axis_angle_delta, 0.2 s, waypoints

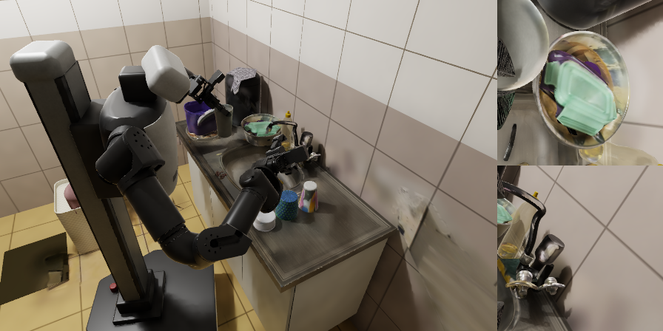R 524 67 266, 56 77 -31, 31 -54 -78, 92. L 314 508 212, 61 29 -73, 36 -93 -7, 12. Camera 228 -883 936, 11 79 -60, 99 -13 0

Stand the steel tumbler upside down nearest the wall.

right position: 0.0 0.0 0.0; rotation: 0.42 0.69 0.59 0.1; gripper: 9.2
left position: 0.1 0.1 0.2; rotation: 0.67 -0.74 -0.05 0.4; gripper: 0.0
